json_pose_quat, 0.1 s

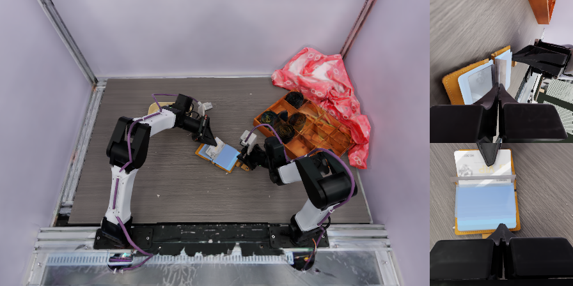R 308 -114 22, 51 75 -43, 83 -56 0, 0. L 361 -15 45, -12 -87 -49, -26 -44 86, 0. Camera -158 -29 966, 49 1 -87, -1 -100 -2
{"right": {"position": [0.308, -0.114, 0.022], "rotation": [0.249, -0.746, -0.397, -0.473], "gripper": 0.000}, "left": {"position": [0.361, -0.015, 0.045], "rotation": [0.507, 0.849, -0.147, 0.015], "gripper": 0.000}}

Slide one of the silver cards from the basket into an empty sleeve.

{"right": {"position": [0.309, -0.115, 0.019], "rotation": [0.248, -0.753, -0.395, -0.464]}, "left": {"position": [0.363, -0.014, 0.049], "rotation": [0.506, 0.850, -0.146, 0.018]}}
